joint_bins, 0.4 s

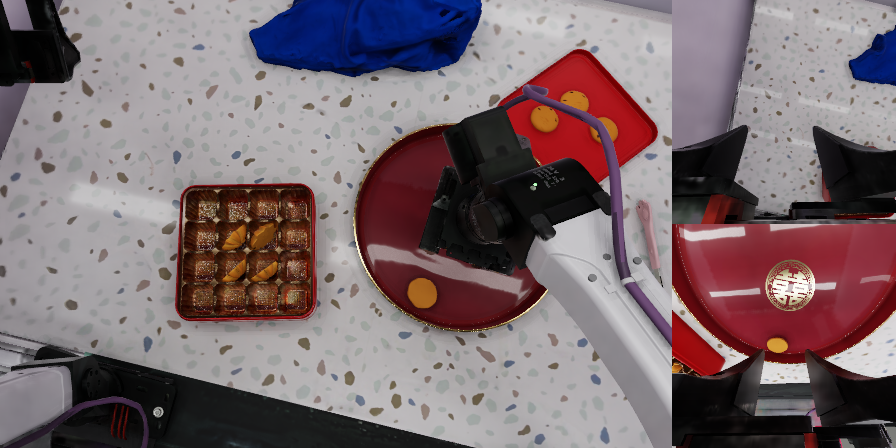R joints 33 105 82 -59 5 37, 286 -112 87, 16 1 -99, -7 -100 -2, 57. L joints 18 83 78 -41 4 4, 370 416 219, 68 15 -71, 22 -98 0, 89. Camera 145 19 735, 21 4 -98, 22 -97 1

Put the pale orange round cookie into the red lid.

144 121 105 139 130 148 167 128 128 128 128 128 128 255
